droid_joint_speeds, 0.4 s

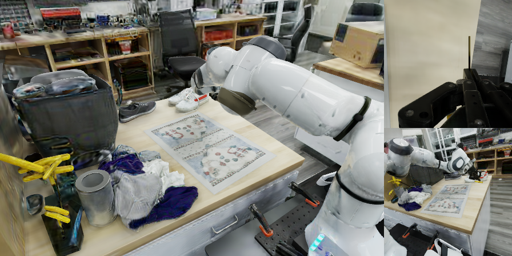R joints -154 -71 126 -78 45 146 141, 791 -222 84, 31 -40 -86, 12 -88 45, 4. Camera -142 538 657, 72 -44 -53, -52 -85 0

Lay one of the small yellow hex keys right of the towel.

[-0.02, -0.19, -0.05, 0.12, 0.16, 0.00, -0.01, 1.00]
